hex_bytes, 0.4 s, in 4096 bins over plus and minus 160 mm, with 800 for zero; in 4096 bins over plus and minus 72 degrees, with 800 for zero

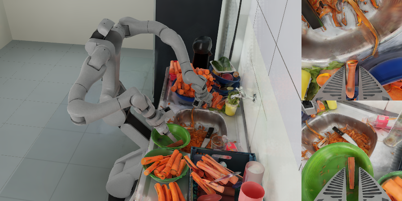R 124 1160 1325, 50 84 20, 40 -1 -92, 35. L 374 1212 1729, 29 80 53, -81 -9 58, 36. Base. Camera 1344, 0 56 83, 100 0 0

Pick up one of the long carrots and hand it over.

BDC5A780A99A8D5ADE98A7F38028047F97F97FFFFF800800800
